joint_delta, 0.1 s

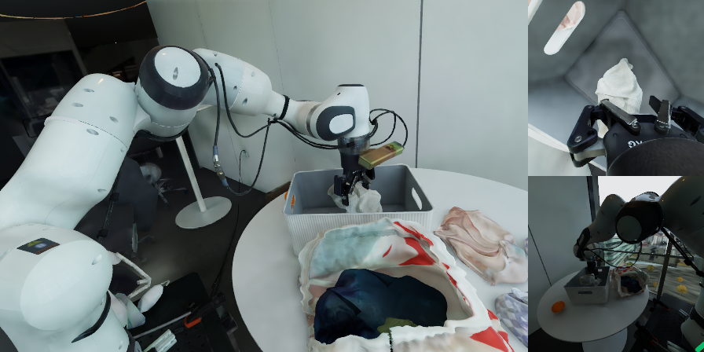R joints 38 50 -37 -82 33 121 -100, 702 141 113, -1 0 -100, -100 -6 1, 88. Camera 188 -392 556, 36 85 -40, 87 -46 -20

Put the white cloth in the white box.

R523509472497529499768501
